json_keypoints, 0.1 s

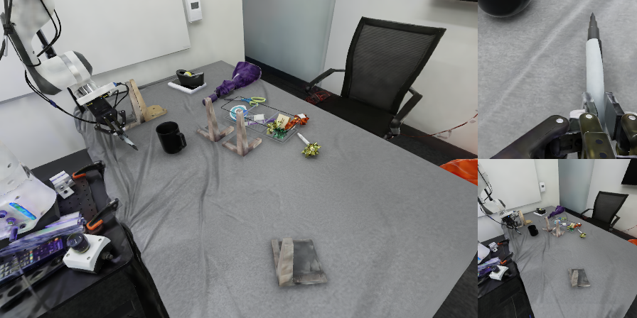R 317 204 52, 19 -64 -74, -98 -16 -11, 14. Camera 263 -713 611, 40 62 -68, 81 -59 -6
{"arm": {"points": [294.5, 281.1, 141.3, 333.8, 206.8, 54.0, 300.6, 201.3, 50.3]}}

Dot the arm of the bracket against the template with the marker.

{"arm": {"points": [286.3, 269.1, 117.1, 317.2, 190.5, 31.3, 297.9, 185.3, 31.4]}}
